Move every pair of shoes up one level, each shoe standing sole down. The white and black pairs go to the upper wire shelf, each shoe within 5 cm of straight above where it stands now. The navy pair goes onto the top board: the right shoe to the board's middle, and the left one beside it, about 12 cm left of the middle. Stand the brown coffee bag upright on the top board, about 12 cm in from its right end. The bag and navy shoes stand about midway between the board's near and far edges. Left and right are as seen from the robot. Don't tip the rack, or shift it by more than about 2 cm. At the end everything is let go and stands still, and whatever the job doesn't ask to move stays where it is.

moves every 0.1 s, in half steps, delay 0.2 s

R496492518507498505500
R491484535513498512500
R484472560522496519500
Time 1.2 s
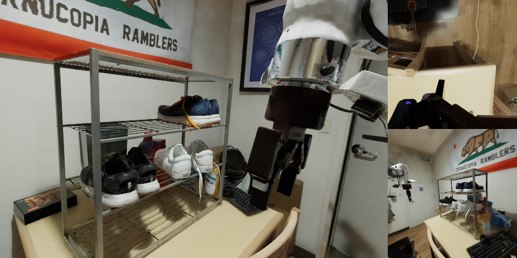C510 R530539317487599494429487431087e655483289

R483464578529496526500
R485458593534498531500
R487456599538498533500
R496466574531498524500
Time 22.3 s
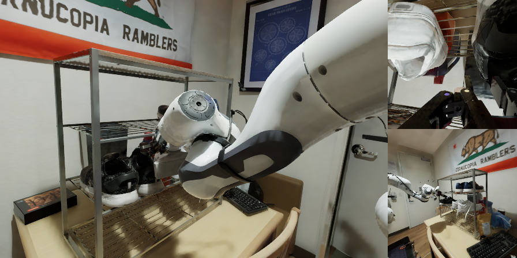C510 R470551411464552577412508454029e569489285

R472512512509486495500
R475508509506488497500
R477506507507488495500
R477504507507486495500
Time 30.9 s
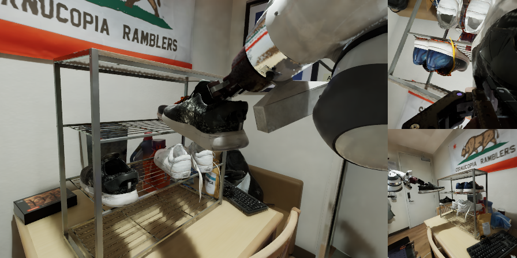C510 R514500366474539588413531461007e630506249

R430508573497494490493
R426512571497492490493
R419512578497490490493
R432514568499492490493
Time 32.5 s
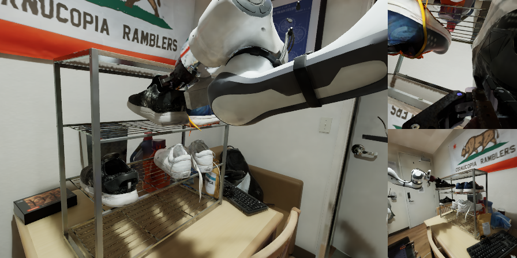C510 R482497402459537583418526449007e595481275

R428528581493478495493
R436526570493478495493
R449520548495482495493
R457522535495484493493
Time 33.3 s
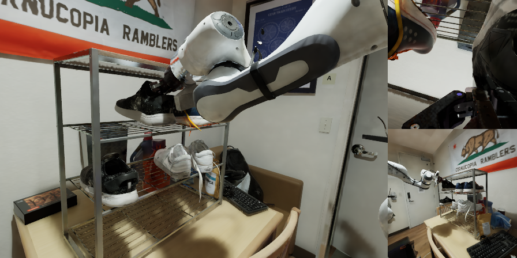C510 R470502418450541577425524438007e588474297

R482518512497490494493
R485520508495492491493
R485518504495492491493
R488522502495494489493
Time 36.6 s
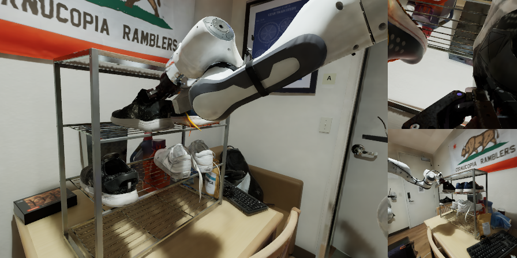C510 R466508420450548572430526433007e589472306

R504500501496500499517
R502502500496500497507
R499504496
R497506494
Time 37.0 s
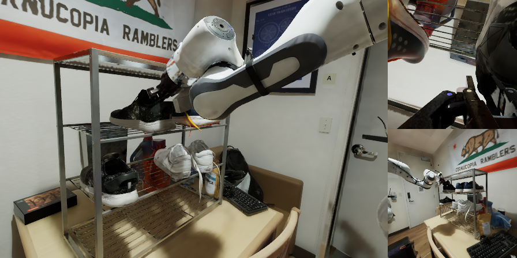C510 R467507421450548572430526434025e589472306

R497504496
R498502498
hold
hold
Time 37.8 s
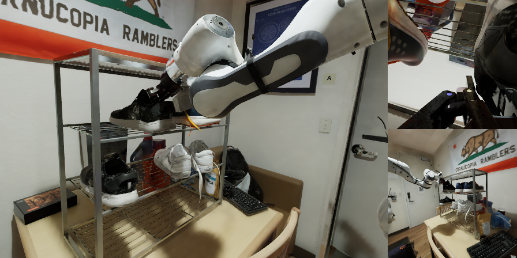C510 R467508420450550571430525433025e590471306

hold
hold
hold
hold
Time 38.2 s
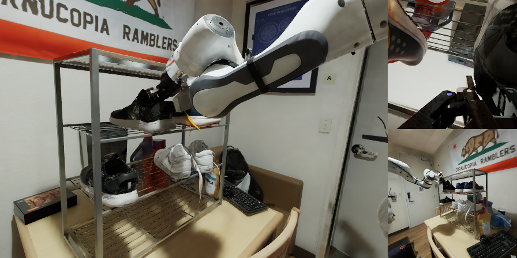C510 R467508420450550571431526433025e590471307

R508488489
R515474476
R523464463
R528464455
R535464448
R542464443
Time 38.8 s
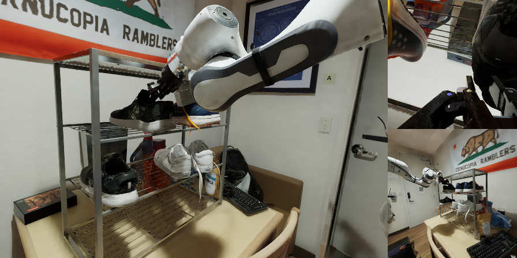C510 R468503417449550570431525432025e593471305

R544466431504504501500
R543468419506506503500
R537480438506506503500
R529496433506508503512
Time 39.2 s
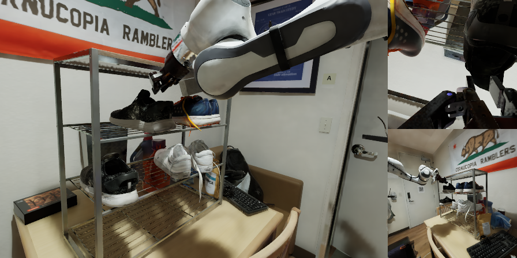C510 R470497408448551569432524431025e598471298

R522508428504508503512
R517512434503508504509
R516526429501510504500
R514540429499510506500
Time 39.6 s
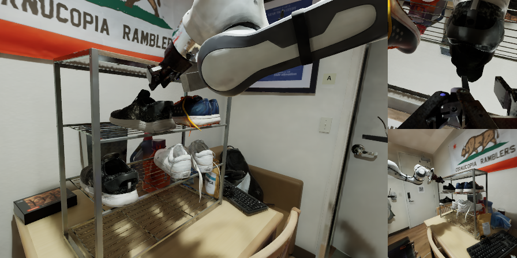C510 R471495397448550569432524431036e602473289

R512544439499510504500
R509562447499510504500
R508574455497510504500
R507578463497510504500
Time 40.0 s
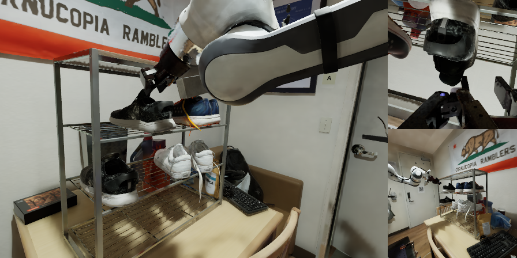C510 R471500386448550569431523432037e604475282

R504584472496510503500
R499588480495508505500
R496588487495506505500
R492590499497506508500
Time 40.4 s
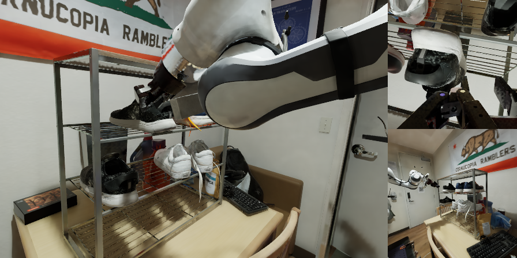C510 R470511378450554568429521432037e603477278

R487592506497506510500
R484590512497506510500
R479584519495504509500
R477574523494502511500
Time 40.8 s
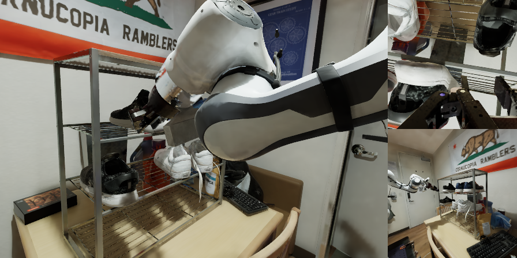C510 R469525375452557567428518433037e601479277

R475562523494502511500
R477554521494500511500
R477542521494500511500
R477534519496500512500
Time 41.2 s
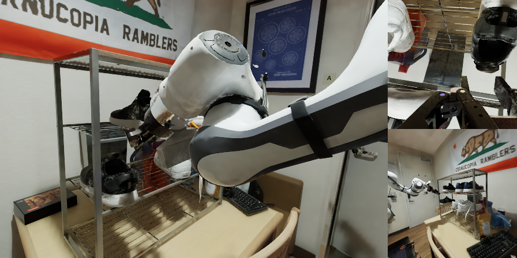C510 R466535377452558566427516433037e595479278

R477528519496500512500
R478524517496500512500
R478520515496500512500
R478518515499500510500
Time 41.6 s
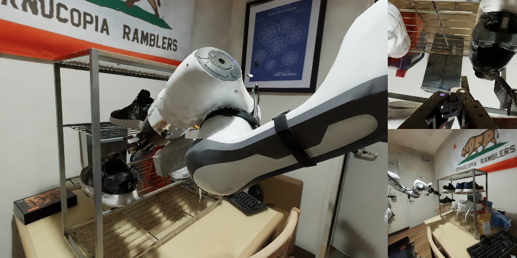C510 R465540379451558565427513433037e591480280

R478516513499500510500
R480512511499500510500
R483508510499500510500
R485504508499500510500
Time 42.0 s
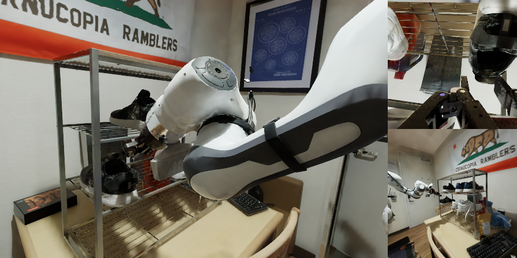C510 R463542381450558565427512433037e588480281

R487502506499500508500
R489502505499500508500
R489502505499500508500
R491502505499500506500
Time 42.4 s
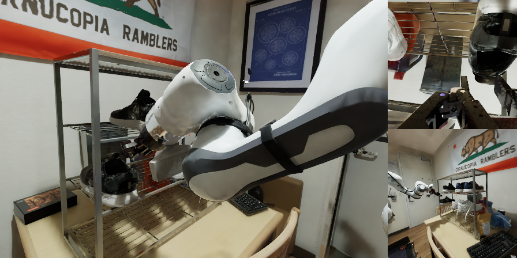C510 R462543381450557565426511433037e587480281

R495502505
R498502502
R498500500
hold
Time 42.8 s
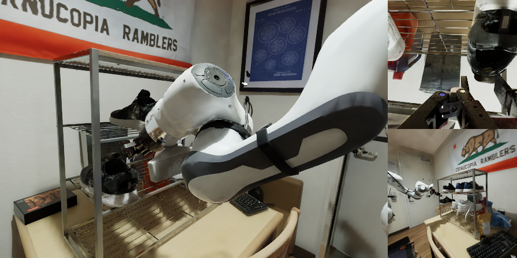C510 R461543382448556565426508433037e586480282

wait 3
R493506507502500502500
R486510514501500504500
R481514522503500506500
R478514527505500509500
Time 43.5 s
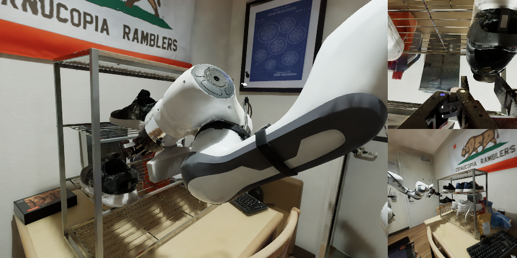C510 R461543382447556564426508433037e585481282

R476514529505502507500
R474512531505502505500
R471510532505502505500
R471510534506502503500
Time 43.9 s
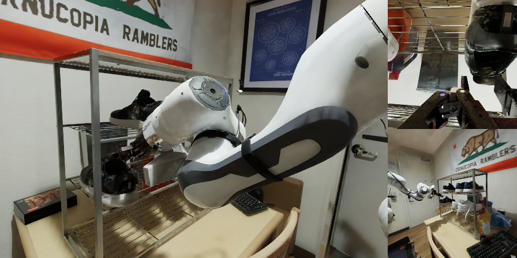C510 R457546385445554564426505432037e581482284

R473514537506502501500
R473518537506502499500
R473522535508500497500
R475526535509498495500
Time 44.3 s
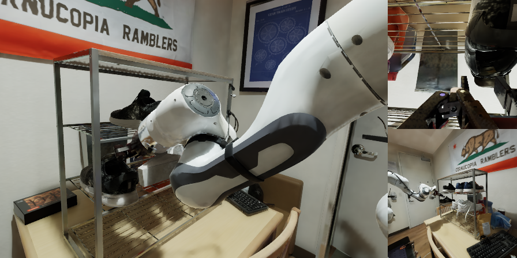C510 R453548389444553564426503432037e575483288

R477530533511498493500
R480530532513496492500
R485522524513496492500
R487520520513494490500
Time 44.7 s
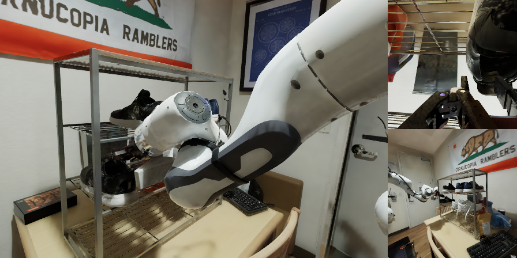C510 R450552393444553564427505432037e571485292

R489520519514494488500
R492516515513494490500
R494516515513494490500
R494516515516492488500
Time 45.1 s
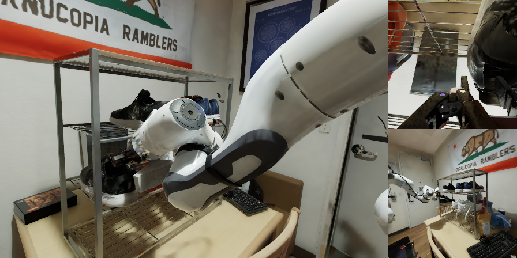C510 R448555396444552564429509430037e567486293

R494516515516492486500
R494516515516492486500
R494514513514492488500
R494514513514492488500
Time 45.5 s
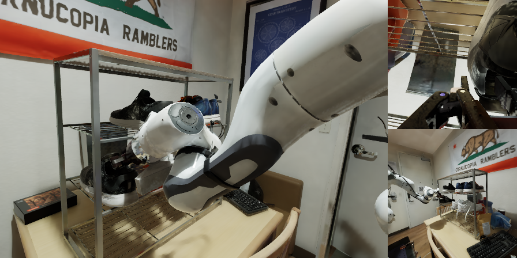C510 R448556397444552564431514429037e566487294

R496512512511494491500
R497508510511496493500
R497506508509498495500
R497506506509498495500
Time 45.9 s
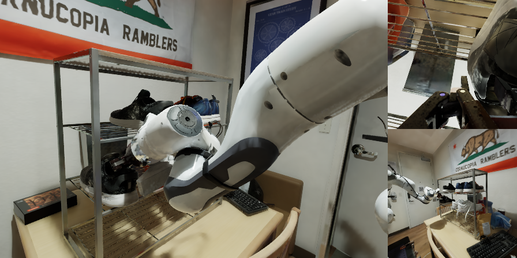C510 R447558398444552564434518427037e565488295

R499506506509498495500
R499506506507498495500
R499504508507500495500
R499502506
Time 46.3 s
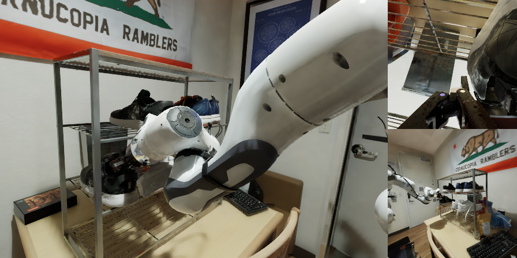C510 R447558398444552564434520427037e564489295

R499500504
hold
R502496502
R504496503
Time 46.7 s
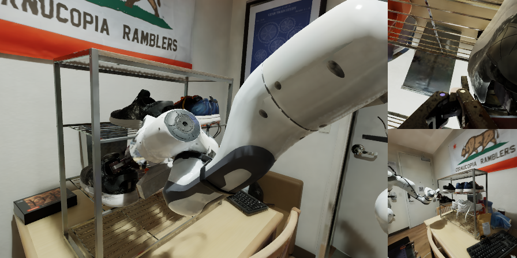C510 R447559398445551566435523427037e563490294

R504496503
R504496503
hold
hold
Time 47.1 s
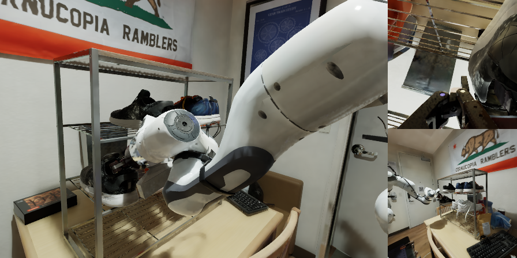C510 R447559399445551566435523428037e563490293

hold
hold
hold
hold
R501502496
R501502496
R501502496
R501502496
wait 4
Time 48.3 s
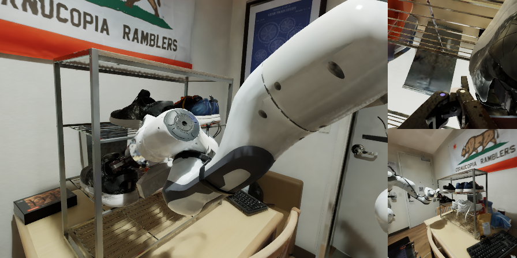C510 R447558399445551566435523428037e563490293

R502500500500498500464
R502500500500498500464
R502500500498500500467
R502500500498500502477
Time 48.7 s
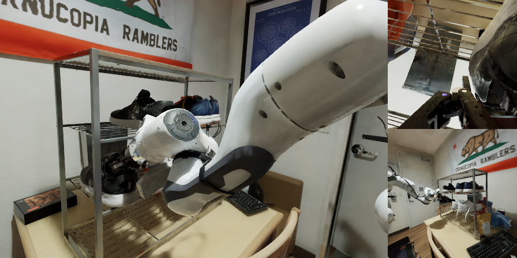C510 R447558399445551566435523428028e563490293

R502500500498500502487
R502500500500500502489
R500500500500500502489
R500500500500500502490
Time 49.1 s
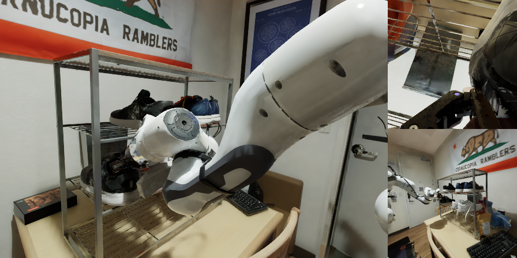C510 R447558399445551566435523428011e563490293

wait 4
R503494496501498504490
R507488495503498504490
R505488495503498504490
R503488494
R501488496
R499488496
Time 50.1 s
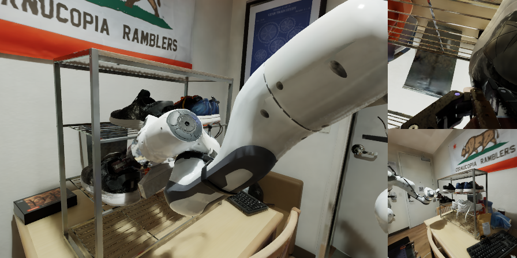C510 R448558399444551566435523428011e563490293

R498488498
R498488498
R498490500
R498494502
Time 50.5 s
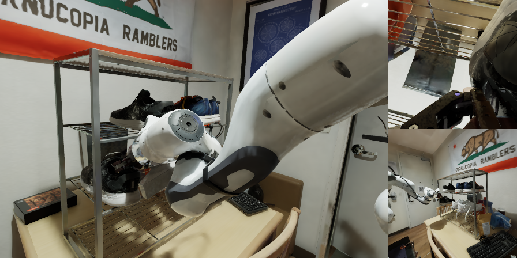C510 R448558398444550566435522427011e564490293

R498496502
hold
hold
hold
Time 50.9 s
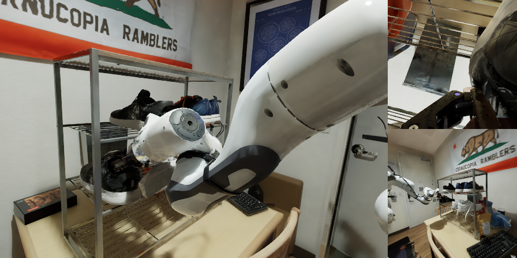C510 R448557398443550566435522427011e564490292

hold
hold
hold
hold
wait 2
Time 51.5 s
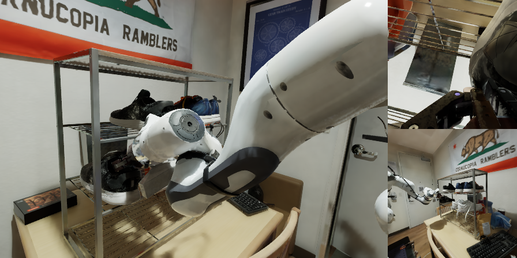C510 R448557398443549566435523427011e564490292

hold
R515488490
R533478478
R555470463499498496490
R573472451497498494490
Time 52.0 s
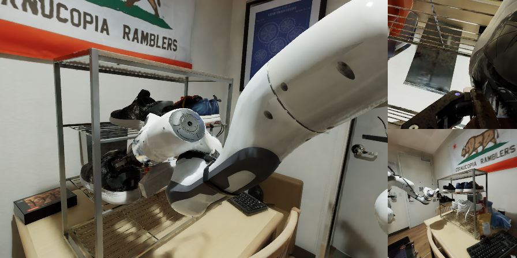C510 R448556398443548567435523428011e565490291

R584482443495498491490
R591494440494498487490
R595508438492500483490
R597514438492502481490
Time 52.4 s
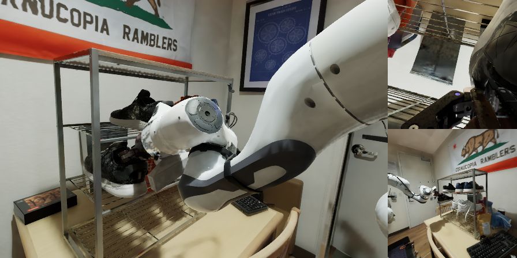C510 R456547392442545568434524428011e573487283

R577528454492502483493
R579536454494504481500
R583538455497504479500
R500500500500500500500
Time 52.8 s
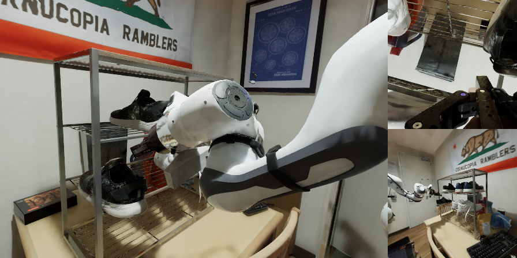C510 R465541383443546568434524429000e586484276

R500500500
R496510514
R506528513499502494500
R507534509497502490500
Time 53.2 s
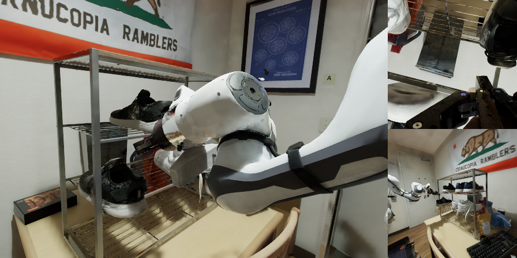C510 R467537379441544568434522428000e591484273

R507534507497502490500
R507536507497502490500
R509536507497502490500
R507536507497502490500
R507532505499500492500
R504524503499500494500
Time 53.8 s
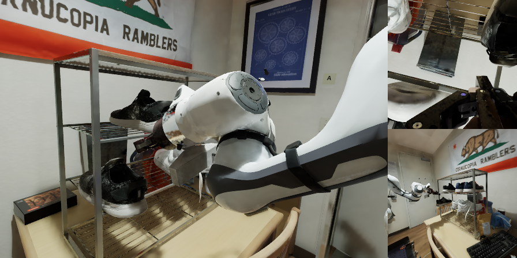C510 R468537380442545568434522429000e591484273

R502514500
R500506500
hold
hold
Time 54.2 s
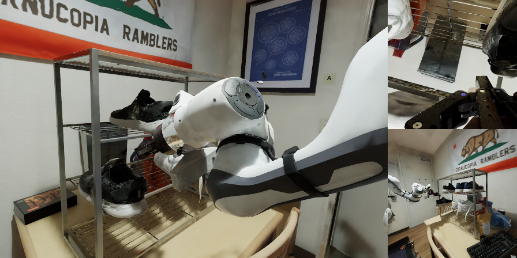C510 R468540380444547568434524429000e590484273

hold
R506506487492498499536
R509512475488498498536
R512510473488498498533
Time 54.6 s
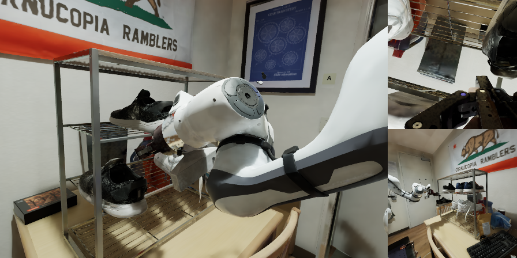C510 R468541380444547568434524429002e590484274

R514512470484500500524
R514512474484502500515
R513512476484502502505
R513510478484502502500
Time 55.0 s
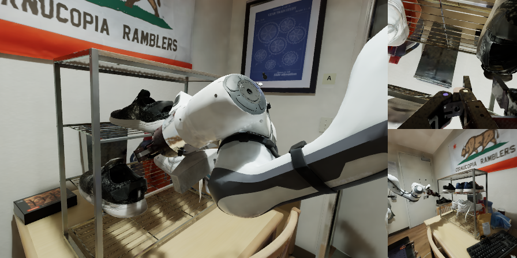C510 R469543377444551565435521427034e593481276

R511512481485502504500
R506514485485504506500
R504516486485504506500
R504512488487504506500
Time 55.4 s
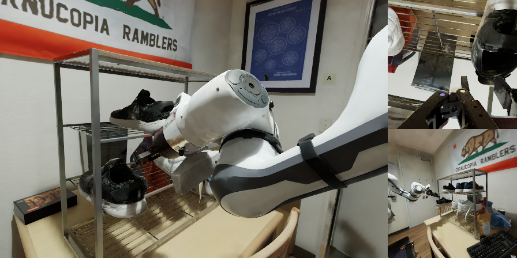C510 R470545375444555562434516426037e595479278

R503508490489504505500
R505504491493504505500
R505500493496504503500
R505498493496504503500
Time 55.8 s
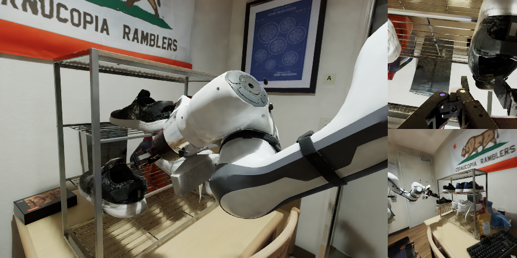C510 R469547374444557560434512426037e596478280

R505498493497504504500
R505496495
R506496499
R506496503
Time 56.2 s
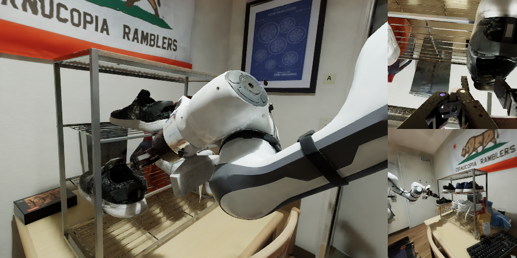C510 R469547373444558559433510426037e596478280

R506496503
R504496503
R502498502
hold
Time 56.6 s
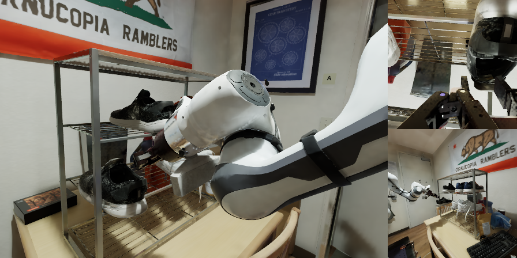C510 R470547373444558559433509427037e597478280

hold
hold
hold
hold
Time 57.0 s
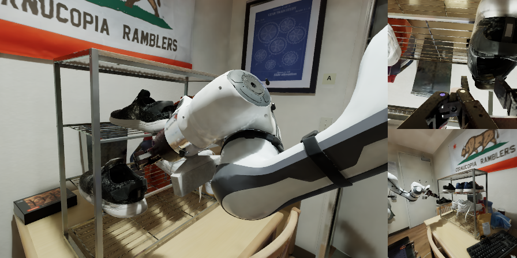C510 R470546373444557560432510427037e597478280

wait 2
R489498505499500504500
R481496509501500510500
R472494516502500512500
R463490519504500515500
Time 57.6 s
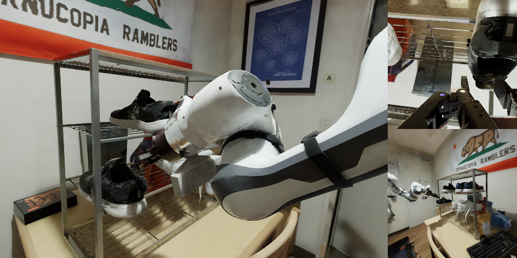C510 R470546373444557560432509427037e596478279

R459492523504498513500
R456494524502498512500
R454498524503498510500
R454498526503496508500
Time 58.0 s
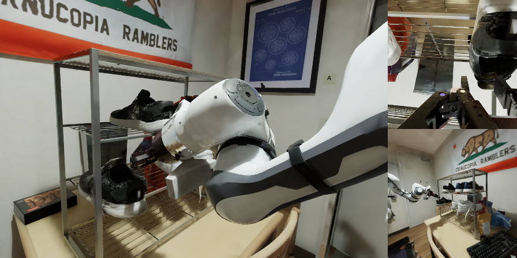C510 R468548376443555561431507428037e592480279

R454500524503496508500
R454502524503494506500
R456504524503494504500
R456506524506492503500
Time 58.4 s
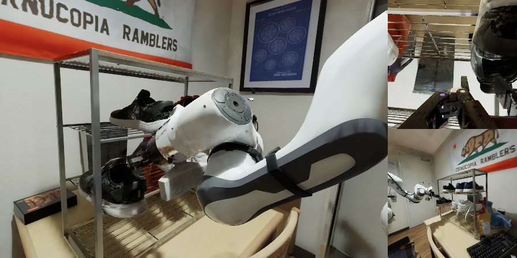C510 R464550380442554562430507429037e585481281

R457506522508490501500
R459506521510488499500
R466498514508488501500
R468494512510486499500
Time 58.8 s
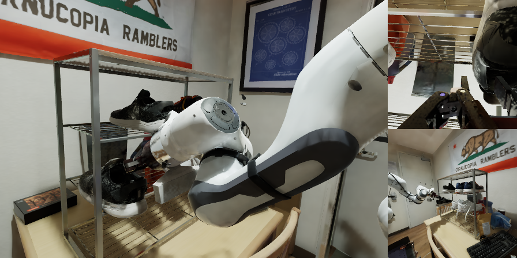C510 R461555383443554562430508429037e580482284

R468492510512486498500
R471490506510486497500
R471490506512486498500
R471490506513484496500
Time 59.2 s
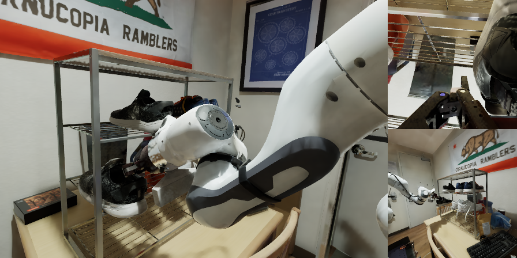C510 R459558386443554562432512427037e576484286

R471490506513484496500
R471488506513484496500
R471486504513484496500
R471486504512484498500
